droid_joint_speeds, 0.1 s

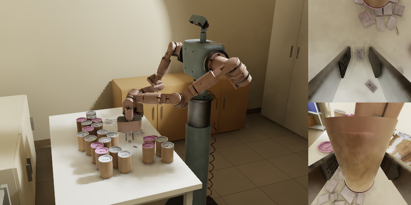R joints -78 66 69 -81 94 61 -97, 446 -97 87, 22 90 -37, 96 -15 23, 70. L joints -139 -110 143 -36 -49 69 61, 503 -1 27, -9 -40 -91, -98 20 1, 37. Camera 935 1683 905, -32 -88 -34, -94 34 0

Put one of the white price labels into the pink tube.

[0.00, 0.00, 0.00, 0.00, 0.00, 0.00, 0.00, 0.27, 0.02, 0.01, 0.02, -0.07, 0.02, -0.02, -0.18, 0.57]
